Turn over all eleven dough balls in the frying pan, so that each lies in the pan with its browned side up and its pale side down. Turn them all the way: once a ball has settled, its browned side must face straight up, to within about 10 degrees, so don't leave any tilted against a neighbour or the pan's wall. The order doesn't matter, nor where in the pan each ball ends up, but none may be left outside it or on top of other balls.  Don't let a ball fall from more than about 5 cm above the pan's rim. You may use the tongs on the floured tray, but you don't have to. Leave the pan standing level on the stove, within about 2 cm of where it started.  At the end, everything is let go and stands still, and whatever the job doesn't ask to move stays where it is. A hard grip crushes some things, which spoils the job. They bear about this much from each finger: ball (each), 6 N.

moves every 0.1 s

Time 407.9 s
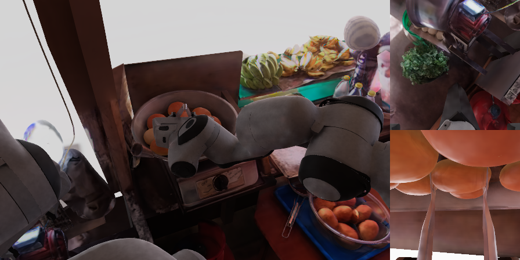C542 R492686476497514599400500497055e572614366 L425647338501600500549500587078e520604265

R503501497
R502500499
hold
hold
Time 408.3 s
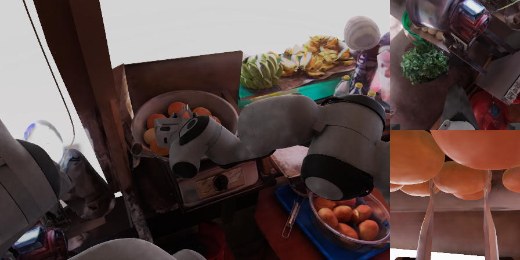C542 R493686475497515599400501497055e572613366 L425647338501600500549500587078e520604265

hold
R498483505494500500500
R498466510488500500500
R498449516480500500500
R497436522474501499500
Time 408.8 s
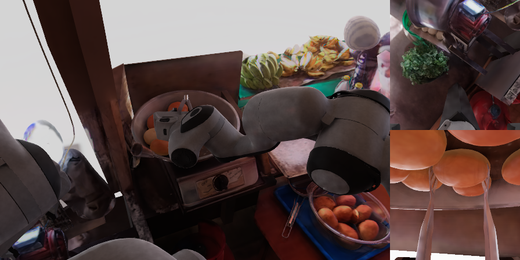C542 R493679477499526597400501499055e576610367 L425647338501600500549500587078e520604265

R494437523473503500500
R491445522474506501500
R491466514476510502500
R491485507478513502500
